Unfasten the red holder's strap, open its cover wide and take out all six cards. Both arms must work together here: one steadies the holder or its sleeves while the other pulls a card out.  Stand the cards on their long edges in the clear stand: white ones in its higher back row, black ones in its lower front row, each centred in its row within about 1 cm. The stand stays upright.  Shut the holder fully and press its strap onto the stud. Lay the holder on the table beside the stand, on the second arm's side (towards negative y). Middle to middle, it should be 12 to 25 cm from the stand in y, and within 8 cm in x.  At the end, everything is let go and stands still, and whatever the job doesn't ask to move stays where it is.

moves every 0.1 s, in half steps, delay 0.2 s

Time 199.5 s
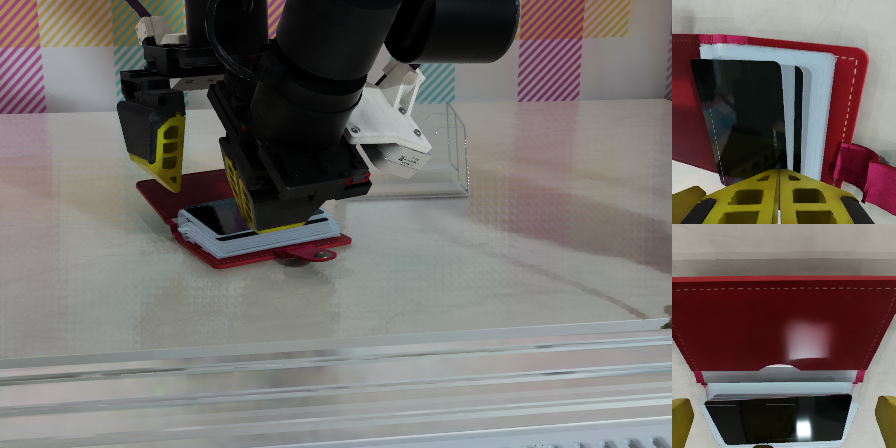C517 R481544408505600500582496557092 L487541393473583549545556430000

R500520498 L502524486488498496500
R498514498 L502524486488498496500
R498514498 L502524486488498496500
R501512496 L502524484488498496500
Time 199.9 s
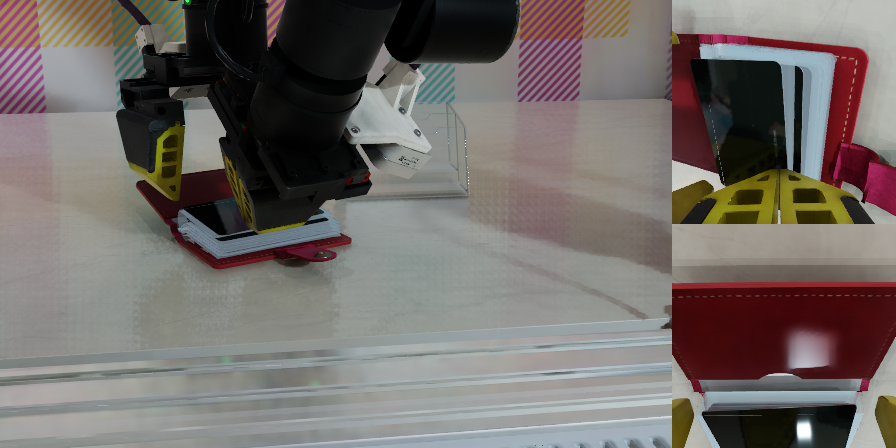C517 R481545409505600500582496557092 L487541393473583549545556430000

R501512496 L502524486488498496500
R501512496 L500524486488498496500
R503512496 L500524484488498496500
R503510496 L500524484488498496500
R503506496 L500524484488498498500
L500524484488498498500
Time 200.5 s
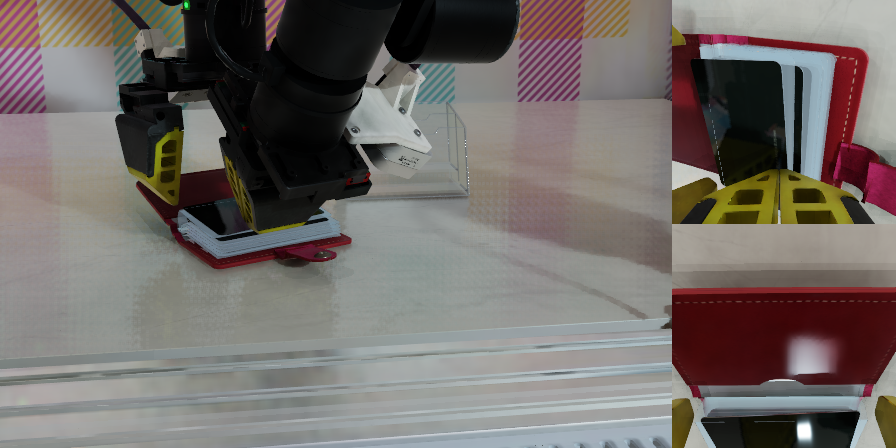C517 R481547408505600500582496557092 L487541393473583549545556430000

L500524484488498496500
L502524486488498496500
R501500496 L502524486488498496500
R503500492 L500524484488498496500
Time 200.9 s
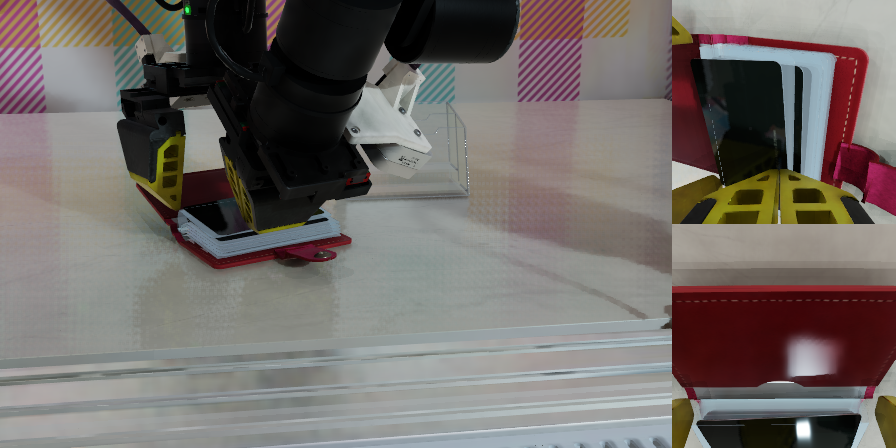C517 R481547408505600500582496558092 L487541393473583549545556430000

R503500492 L500524484488498496500
R499496496 L500524486488498496500
R498490498502500502488 L500524484488498496500
R498490498502500502488 L500524484488498498500
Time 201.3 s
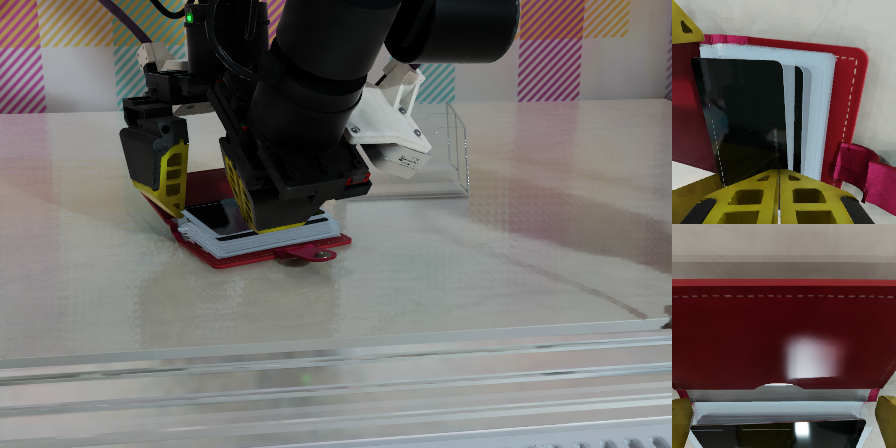C517 R482548408506600499581495558092 L487541393473583549545556430000

R498490498502500502492 L500524484488498498500
R498490498502500502493 L500524484488498498500
R498490498502500502493 L502524486488498496500
R498490498 L502524486488498496500
R498490498 L502524486488498496500
R498490498 L502524484488498496500
R498490498 L502524484488498496500
R498490498 L500524484488498496500
R498490498 L502524486488498496500
R498490498 L500524484488498496500
R498490498 L500524484488498496500
R498492500502500502514 L500524484488498496500
R500496502502498502500 L500524484488498498500
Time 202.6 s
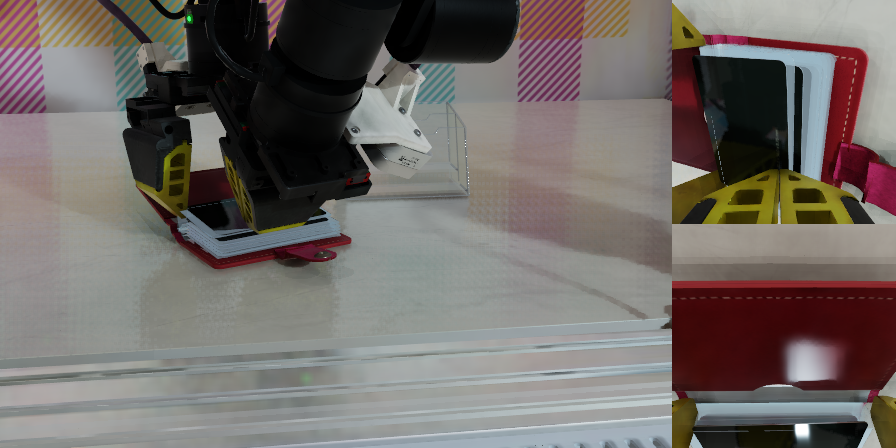C517 R482548408506600500581495558088 L487541393473583549545556430000

R500496502 L500524484488498498500
R502494502 L500524484488498496500
R502494502 L502524486488498496500
R504492503 L502524486488498496500
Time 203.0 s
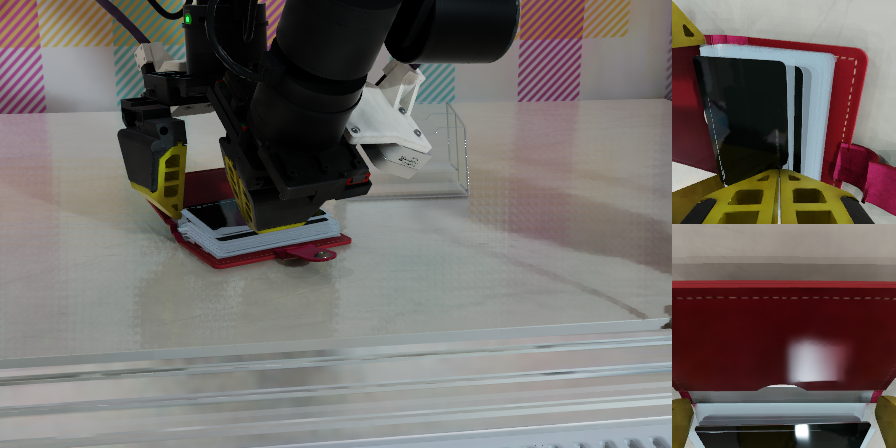C517 R481549408506600500581495558093 L487541393473583549545556430000

R504490503 L500524484488498496500
R504490501 L500524484488498496500
R504490501 L500524484488498496500
R504490501 L500524484488498496500
R504490501 L500524484488498498500
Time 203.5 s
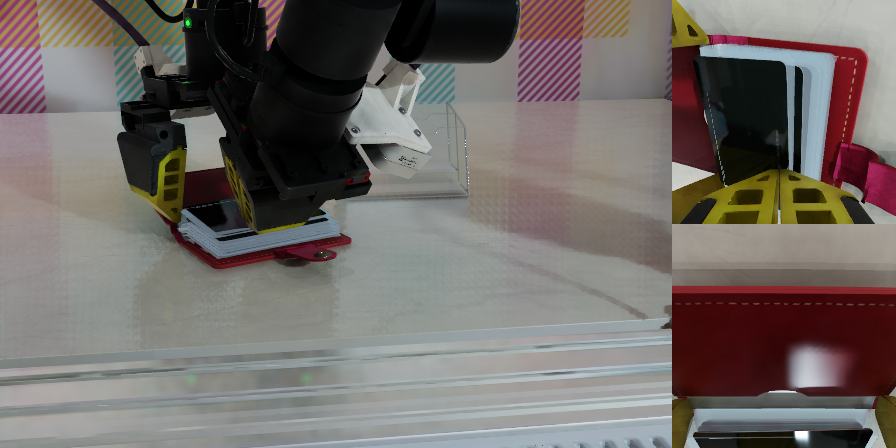C517 R481549408505600500581496559093 L487541393473583549545556430000

R504490501 L500524484488498498500
R504490501 L500524484488498496500
R504492501 L502524486488498496500
R504494501 L502524486488498496500
R502494500 L500524484488498496500
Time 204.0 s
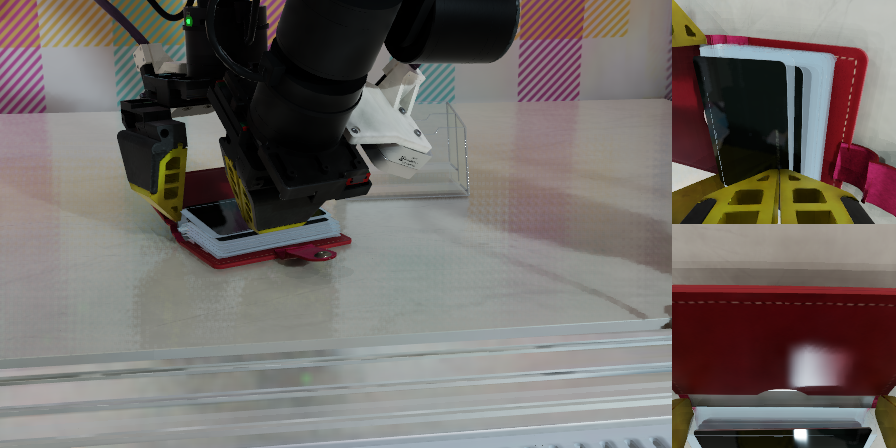C517 R481549408505600500580496559093 L487541393473583549545556430000

R502496500 L500524484488498496500
L500524484488498496500
L500524484488498498500
R500498500498502498488 L500524484488498498500
R500500500500502498488 L500524484488498496500
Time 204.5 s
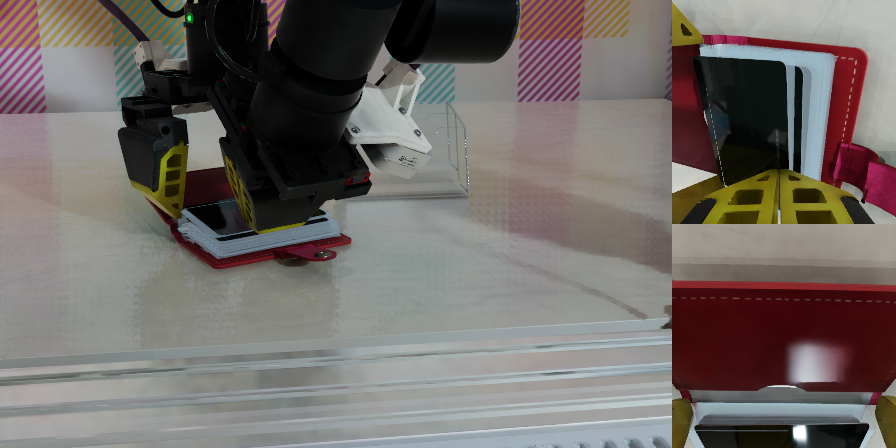C517 R481548408505600500580496560093 L487541393473583549545556430000

R500500500500502498493 L502524486488498496500
L502524484488498496500
L500524484488498496500
L500524484488498496500
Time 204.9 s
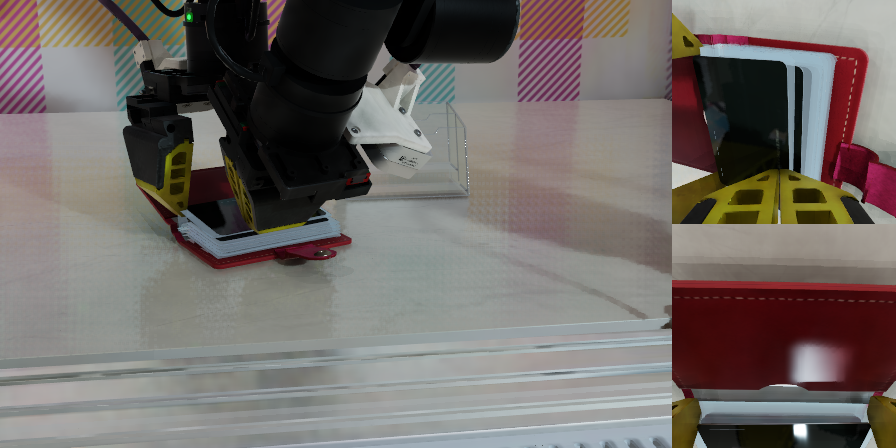C517 R481548408505600500580496560084 L487541393473583549545556430000

R500500500498502500506 L500524484488498496500
L500524484488498496500
L500524484488498496500
L500524484488498498500
L500524484486498498500
L500524484486498496500
L500524486486496496500
L500524486486496496500
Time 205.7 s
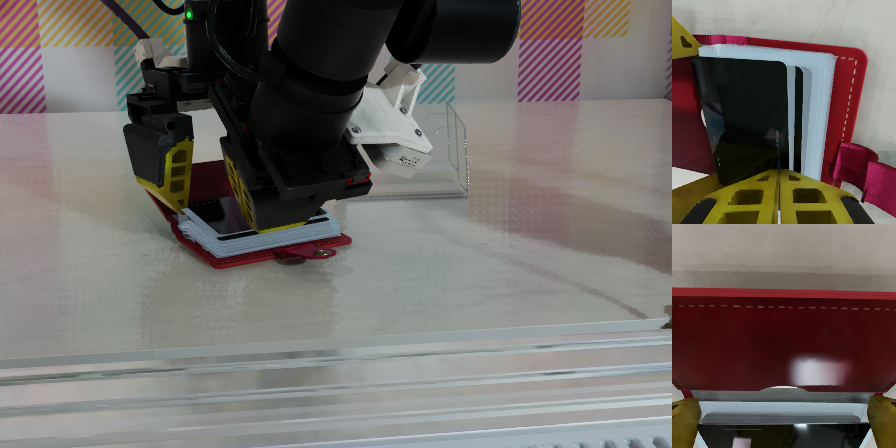C517 R481548408505600500580496559084 L487541393473583549545556430000

R498504502 L502524484488498496500
R497504504 L502524484488498496500
R495502507 L502524482486496496500
R493502509 L505526480486496496500
R490502513 L505524480486496496500
